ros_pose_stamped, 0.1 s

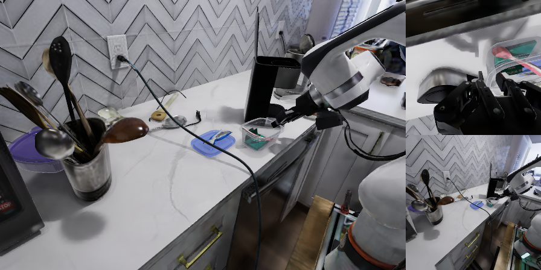R 261 351 65, 3 60 -80, -94 29 18, 31. Camera -510 156 469, 70 47 -53, 59 -81 6
pose: {position: {x: 0.2614, y: 0.3509, z: 0.0650}, orientation: {x: -0.541, y: 0.780, z: 0.249, w: 0.193}}
gripper: {position: 0.0309}

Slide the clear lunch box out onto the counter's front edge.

pose: {position: {x: 0.2585, y: 0.3336, z: 0.1175}, orientation: {x: -0.534, y: 0.783, z: 0.254, w: 0.194}}
